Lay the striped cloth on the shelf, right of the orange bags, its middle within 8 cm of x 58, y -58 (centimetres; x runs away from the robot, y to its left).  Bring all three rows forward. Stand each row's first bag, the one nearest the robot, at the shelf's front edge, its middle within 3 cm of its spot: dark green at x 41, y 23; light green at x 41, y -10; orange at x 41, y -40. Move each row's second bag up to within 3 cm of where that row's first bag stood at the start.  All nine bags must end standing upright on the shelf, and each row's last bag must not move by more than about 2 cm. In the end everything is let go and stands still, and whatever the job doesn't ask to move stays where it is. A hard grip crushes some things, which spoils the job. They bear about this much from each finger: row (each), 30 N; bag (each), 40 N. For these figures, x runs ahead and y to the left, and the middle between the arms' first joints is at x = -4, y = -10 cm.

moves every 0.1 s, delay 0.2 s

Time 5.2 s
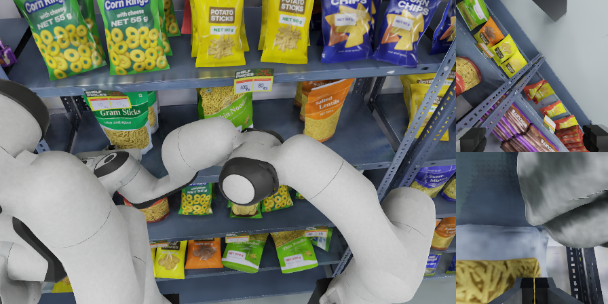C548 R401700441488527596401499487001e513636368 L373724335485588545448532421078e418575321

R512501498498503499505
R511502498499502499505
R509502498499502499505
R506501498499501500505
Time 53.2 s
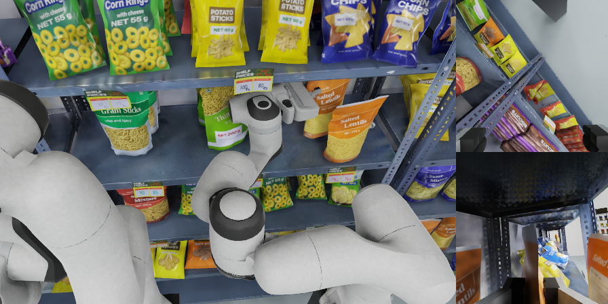C548 R568659467594492532533509406015e502652333 L373724335485588545448532421078e418575321

R500518498498502505500
R499513498498501505500
R499510499498501505514
R499508499499501505509
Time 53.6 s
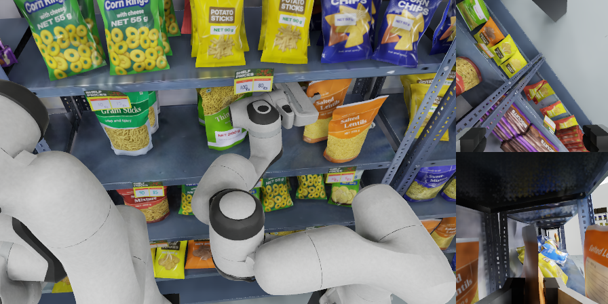C548 R569663466595492532532508406015e502652333 L373724335485588545448532421078e418575321

R494508498498501505522
R490507496498501504514
R478507492498500504521
R467507488498498504510
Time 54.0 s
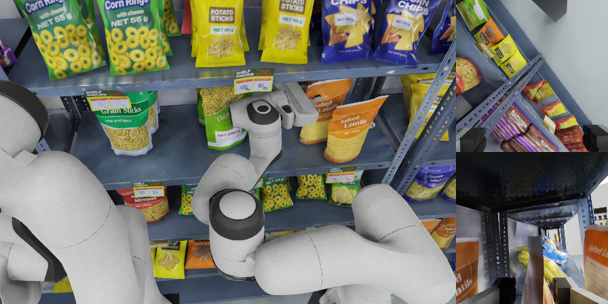C548 R568663466595492532532509406037e502652332 L373724335485588545448532421078e418575321

R460507480498490504517
R458508474499484505511
R467508465500477505516
R478508457501473505510
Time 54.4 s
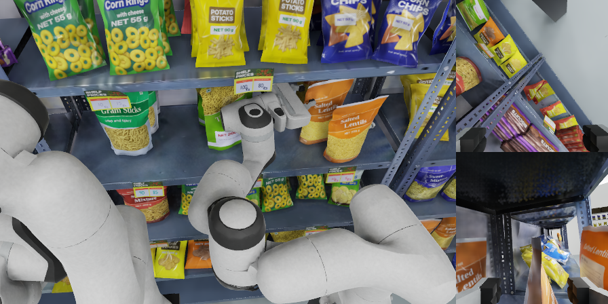C548 R560663463593493536537509407059e503652326 L373724335485588545448532421078e418575321

R499508449501477505509
R515507444501483504500
R532506445502490504500e523508438
R542507448502495504500e523510448
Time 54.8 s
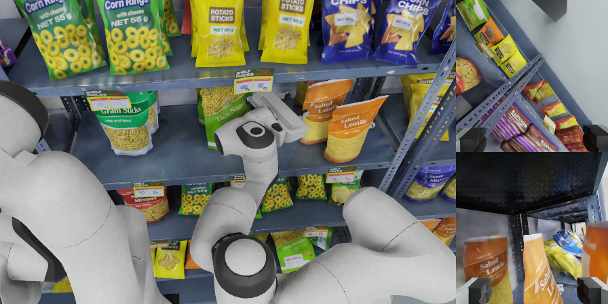C548 R552663451582495557557513419073e507652306 L373724335485588545448532421078e418575321

R540508460502498503500
R533506471
R519505485
R508504495
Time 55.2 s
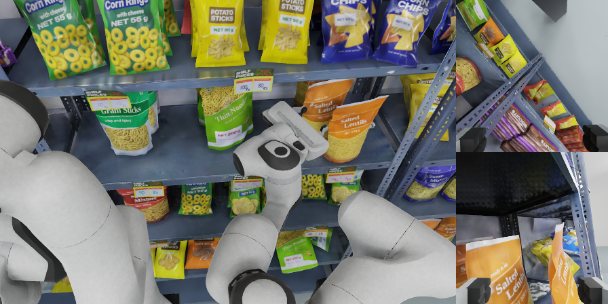C548 R564664436580496560560516421073e513652290 L373724335485588545448532421078e418575321

R501504501
R498505503
R498505503
R499504502
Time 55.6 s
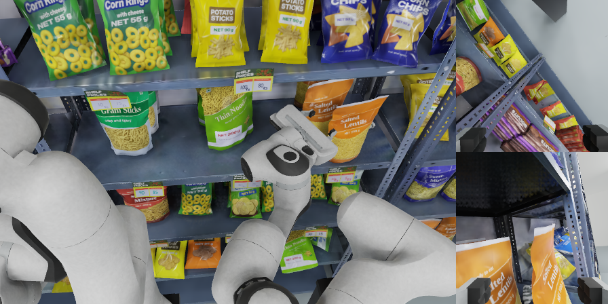C548 R568664433580496560560517422073e515652287 L373724335485588545448532421078e418575321

R500502502
hold
hold
hold
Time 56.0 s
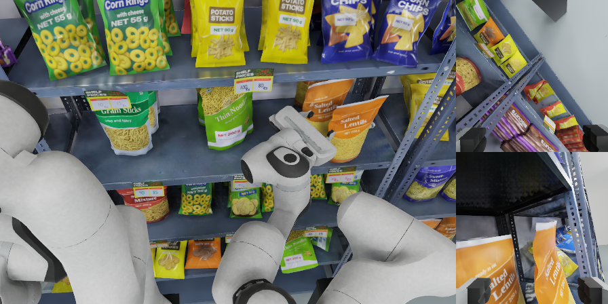C548 R567665433579496561561518423073e515654287 L373724335485588545448532421078e418575321

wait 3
R502501500
R504501500
R508501501
R511501501
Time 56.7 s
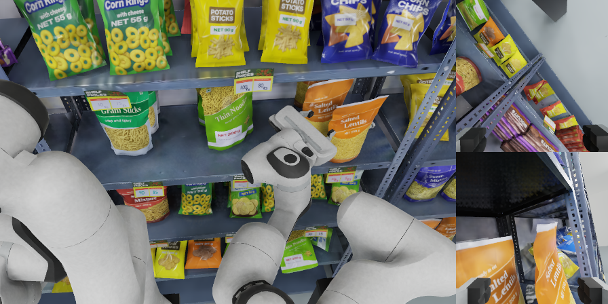C548 R567665434579495562561517423073e515655287 L373724335485588545448532421078e418575321

R515501503499501501495e495508509
R517501504499501501495e494511511
R520500508500501500493
R522499511501500499494
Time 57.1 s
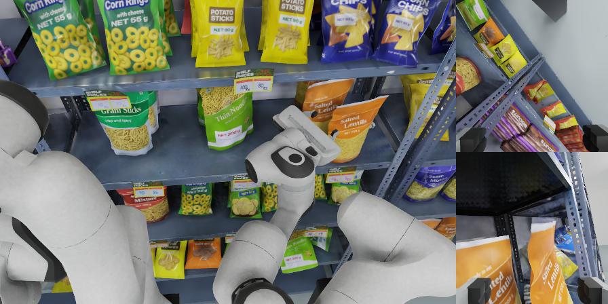C548 R571665434579497561561517423069e514655289 L373724335485588545448532421078e418575321

R525499515501500498493
R526499517501500498495
R525499518
R523499517500501499495
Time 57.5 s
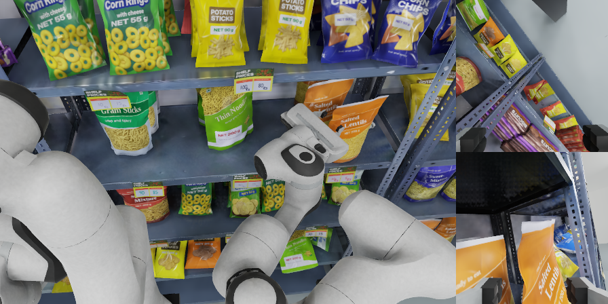C548 R577665437579498562561518423056e511658295 L373724335485588545448532421078e418575321

R517500514500501499495
R510500511500501499494e495512519
R502501507500501500493e498511509
R497501504500502499495
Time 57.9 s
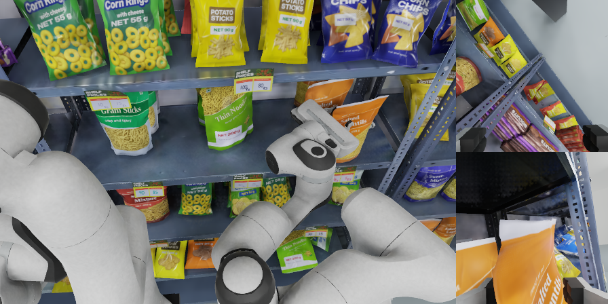C548 R585665441579497561560517422049e508660304 L373724335485588545448532421078e418575321

R495502502500504499493
R496502499500506499493
R497502499500507499493
R497502499500506499495
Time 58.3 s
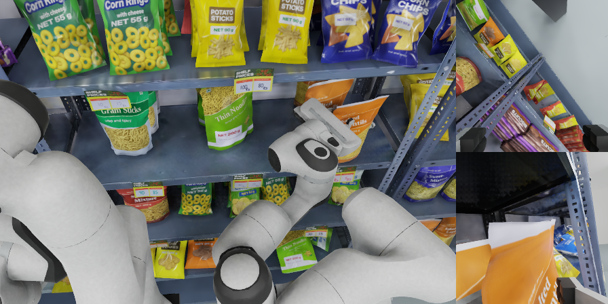C548 R586665441580497560559517421032e507661306 L373724335485588545448532421078e418575321

R496502499501504499493
R496501500501503499493
R496501500501503499495
R496501500500503499493
